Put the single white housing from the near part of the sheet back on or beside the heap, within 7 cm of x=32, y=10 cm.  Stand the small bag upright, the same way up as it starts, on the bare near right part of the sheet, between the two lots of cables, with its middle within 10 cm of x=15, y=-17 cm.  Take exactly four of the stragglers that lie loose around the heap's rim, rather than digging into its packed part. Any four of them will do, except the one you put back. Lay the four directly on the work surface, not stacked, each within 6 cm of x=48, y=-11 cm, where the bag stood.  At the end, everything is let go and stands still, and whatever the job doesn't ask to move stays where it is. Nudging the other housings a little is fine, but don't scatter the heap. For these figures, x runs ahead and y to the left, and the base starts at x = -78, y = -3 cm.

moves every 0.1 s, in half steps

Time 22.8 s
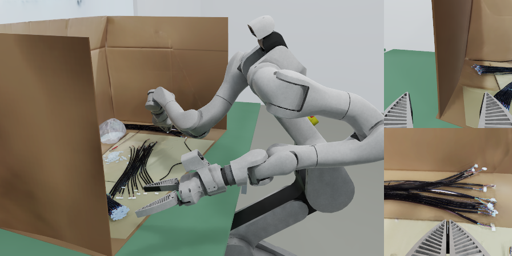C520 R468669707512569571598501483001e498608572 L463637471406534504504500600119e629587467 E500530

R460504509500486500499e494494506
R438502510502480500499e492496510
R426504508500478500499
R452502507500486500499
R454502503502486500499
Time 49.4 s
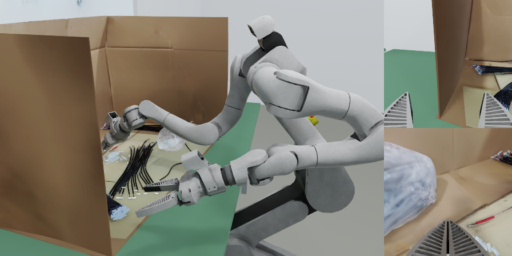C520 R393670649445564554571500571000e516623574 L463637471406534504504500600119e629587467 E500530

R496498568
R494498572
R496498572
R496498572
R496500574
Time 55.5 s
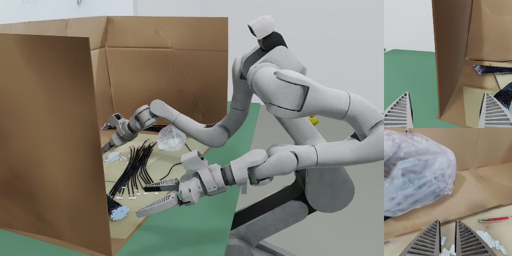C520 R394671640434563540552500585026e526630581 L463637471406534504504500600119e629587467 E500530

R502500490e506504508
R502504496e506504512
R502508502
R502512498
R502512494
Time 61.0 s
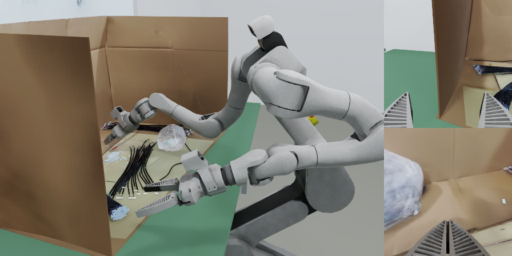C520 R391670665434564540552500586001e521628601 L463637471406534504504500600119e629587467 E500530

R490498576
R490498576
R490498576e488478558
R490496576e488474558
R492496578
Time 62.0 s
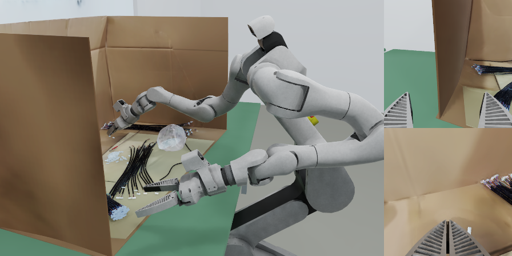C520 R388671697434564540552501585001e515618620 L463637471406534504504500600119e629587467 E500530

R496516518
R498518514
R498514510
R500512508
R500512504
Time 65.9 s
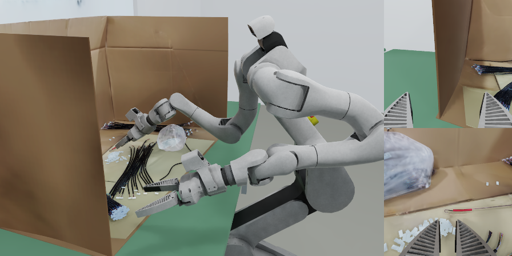C520 R412669651431564535545500589026e542635600 L463637471406534504504500600119e629587467 E500530

R537502445
R531504445
R523506459
R521506469500498498500e528502503
R519508475e530502509
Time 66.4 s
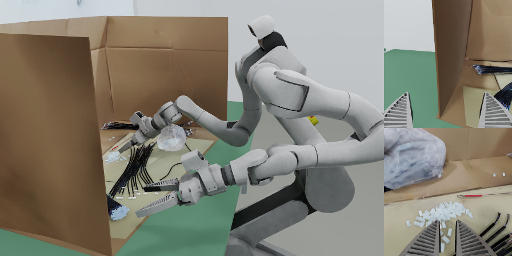C520 R417670640431564533544500590026e550637596 L463637471406534504504500600119e629587467 E500530

R516506484502498500500
R512504484
R510504486
R508502492
R506504498
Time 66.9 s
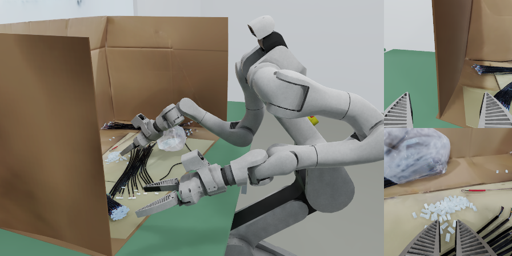C520 R419672636431564533543500590026e554637596 L463637471406534504504500600119e629587467 E500530

R504506500
R504510498
R504512498
R504512498
R504508500
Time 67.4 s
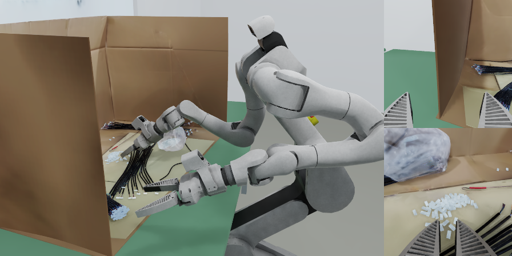C520 R420674635431564533543500590027e555637595 L463637471406534504504500600119e629587467 E500530

R504504500
hold
hold
hold
R502506502500498500489
R502510502500498500489
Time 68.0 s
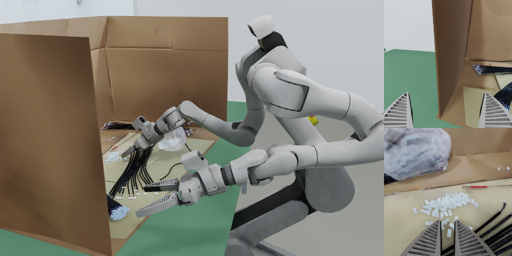C520 R420674635430564533543500591018e556637596 L463637471406534504504500600119e629587467 E500530

R502514504500500500494
R502514502
R502508502
R502508502
R500510502
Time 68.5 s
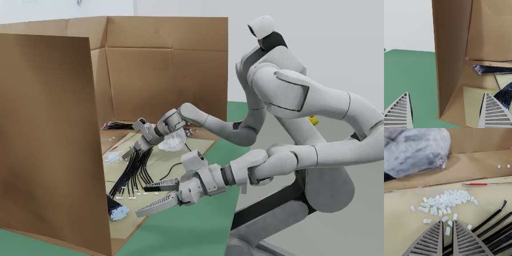C520 R420677636430564533543500590015e557637597 L463637471406534504504500600119e629587467 E500530

R500508500
R502504500
R502504500
R502504500
R502504500
R502504500
R502504500
R502504500
R502504500500500500484
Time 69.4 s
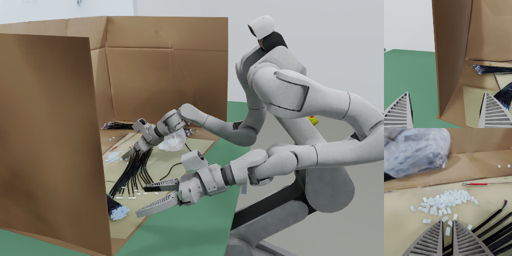C520 R420677636430564533543501590009e558637597 L463637471406534504504500600119e629587467 E500530

R502504500500500500485
R502504500
hold
R502492500
R502482500
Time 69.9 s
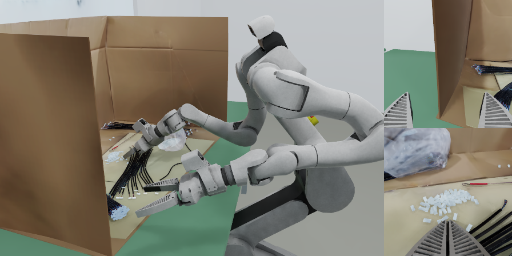C520 R420677635430564532542500591001e558637597 L463637471406534504504500600119e629587467 E500530

R502466500
R498452504
R496466504
R496482504
R498492506
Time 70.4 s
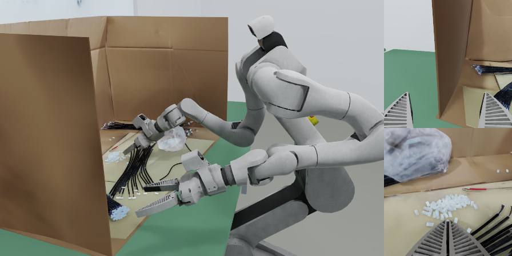C520 R420672635430564532542500591000e555637595 L463637471406534504504500600119e629587467 E500530

R498492506
R498492506
R498492506
R500494504
hold
hold
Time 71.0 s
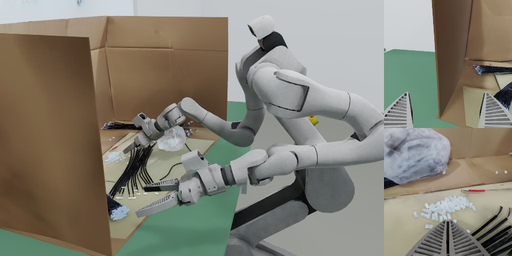C520 R420670636430564533543500590000e554637596 L463637471406534504504500600119e629587467 E500530

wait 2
R493500524
R483500546
R478500561
R476500567
R476500567
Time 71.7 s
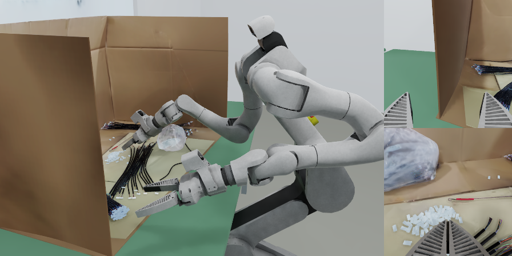C520 R416671649430564533543500590000e550636604 L463637471406534504504500600119e629587467 E500530

R474498567e482486563
R472496569e484482564
R476496575
R476496571
R474496571
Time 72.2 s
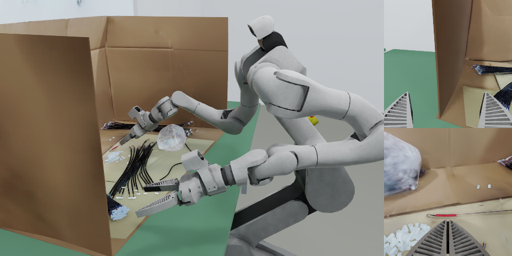C520 R410671665430564532542501591000e545632617 L463637471406534504504500600119e629587467 E500530

R476496573
R476494575
R476494577
R476494577e479472547
R476494575
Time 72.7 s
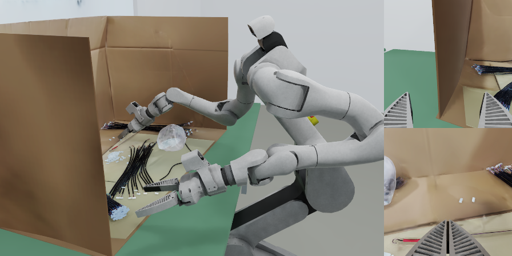C520 R405670682430564533543501590000e539626627 L463637471406534504504500600119e629587467 E500530

R474498571
R474498569
R478500565
R480502557
R483504546
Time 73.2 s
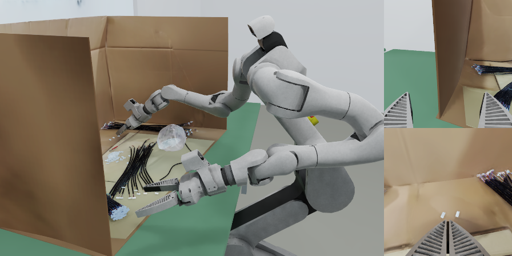C520 R399671697430564532543501590000e533619633 L463637471406534504504500600119e629587467 E500530

R487504536
R491510526
R492514518
R494516512
R496514510
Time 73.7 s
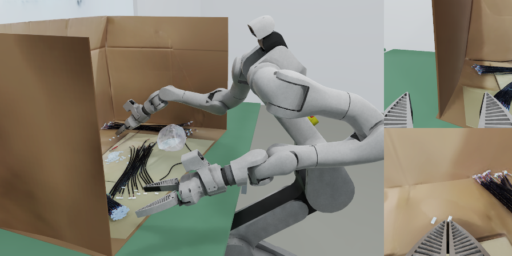C520 R398674702430564533543501590000e529617635 L463637471406534504504500600119e629587467 E500530

R498512508
R498510504
R498512502
R500514500
R500514498
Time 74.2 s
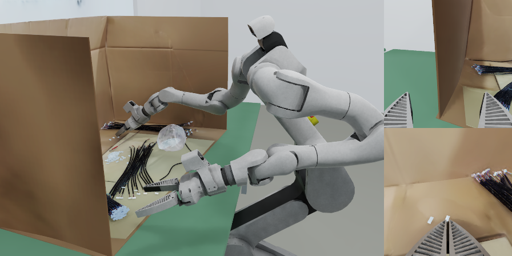C520 R397676704430563533543501590000e529617634 L463637471406534504504500600119e629587467 E500530

R500512496
R500508498
R500506498
R500506498
hold
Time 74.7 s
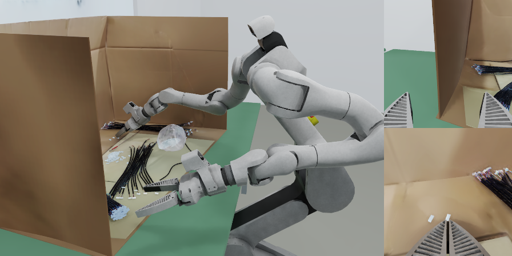C520 R397677703430564533543501590000e529617634 L463637471406534504504500600119e629587467 E500530

hold
hold
hold
hold
R500490500500500500528
R500480500500500500528
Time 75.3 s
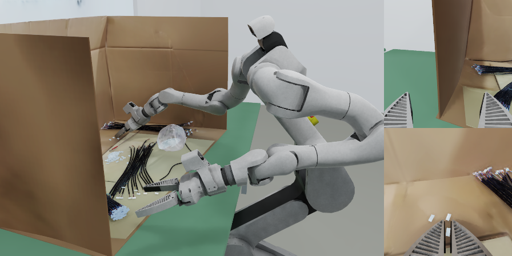C520 R397677703430564533543500591009e529617634 L463637471406534504504500600119e629587467 E500530

R502468490500500500518
R506462482
R511472458
R514484438500502500500
R514494440
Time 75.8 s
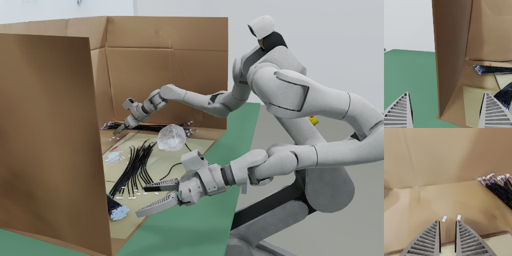C520 R398669694430563534543499590026e532620632 L463637471406534504504500600119e629587467 E500530

R514500438
R516500434
R518502425
R513504454
R513504454
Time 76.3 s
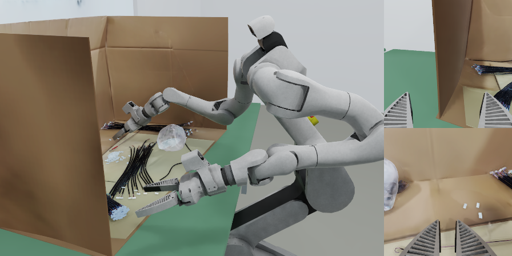C520 R401670679430563533543500590026e537626625 L463637471406534504504500600119e629587467 E500530

R514500444
R516500428498502500500
R513502454
R511504450
R514504436
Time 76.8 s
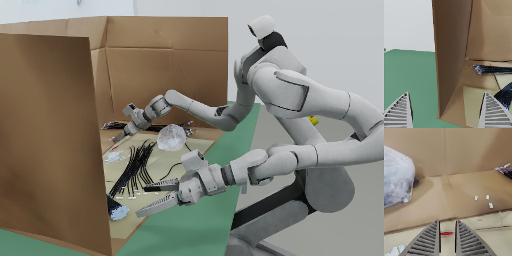C520 R404669667430563535544500590026e539630618 L463637471406534504504500600119e629587467 E500530

R516504420
R511504450
R511504450
R516502438
R518504421500500498500e517512462
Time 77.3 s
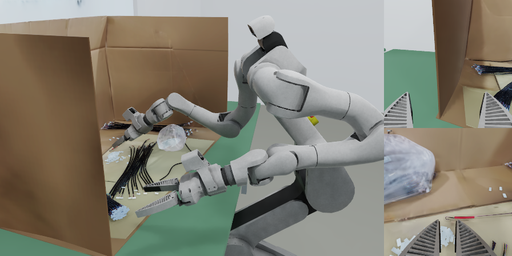C520 R407669651431563535544499590026e542633609 L463637471406534504504500600119e629587467 E500530

R511504450
R511500454
R512498444
R512502436
R513502456
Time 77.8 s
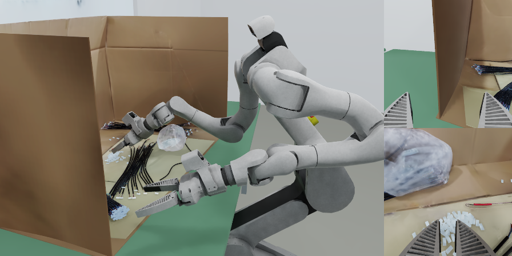C520 R409670637431564534544500590026e544635601 L463637471406534504504500600119e629587467 E500530

R511506466500502500500e507506456
R509508470e507504454
R507510462
R507506472
R508504482
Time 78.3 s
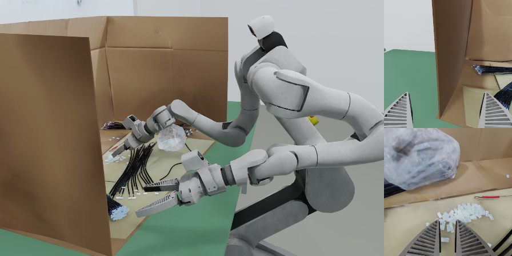C520 R411671630431564534544500590026e546636594 L463637471406534504504500600119e629587467 E500530

R506502492
R504506498e501500476
R504508498e501500474
R504512492
R504510500
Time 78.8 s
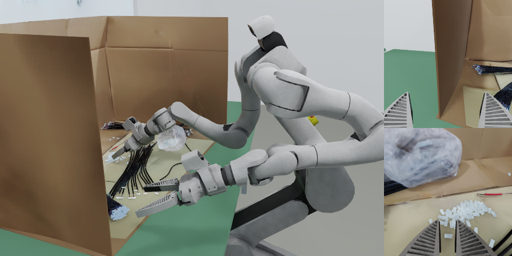C520 R411672629431563535545499590026e547636590 L463637471406534504504500600119e629587467 E500530

R504512498
R504510496
R504506498
R502504500e500500488
Re498500488
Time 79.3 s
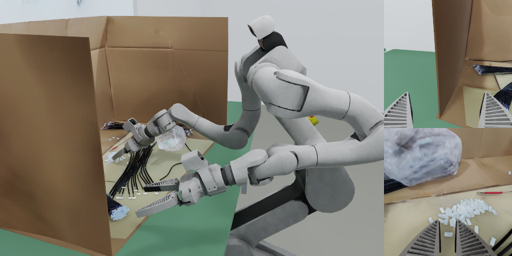C520 R411674628431563535545499589026e548636589 L463637471406534504504500600119e629587467 E500530

hold
R502500506
R502498506
R500498504
R500500500
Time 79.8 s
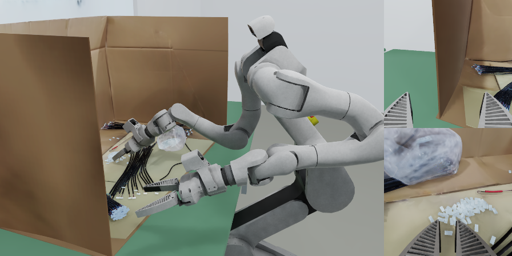C520 R412674628431564535545499589026e548636589 L463637471406534504504500600119e629587467 E500530

hold
hold
hold
R500504502500502500496
R500508502
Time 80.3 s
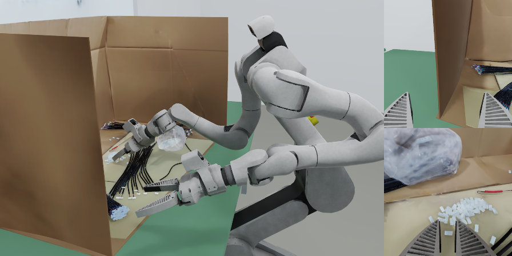C520 R412674629431564535545500589024e548636589 L463637471406534504504500600119e629587467 E500530

R500512502498500500500
R502514500
R502514502
R500514500
R500510500
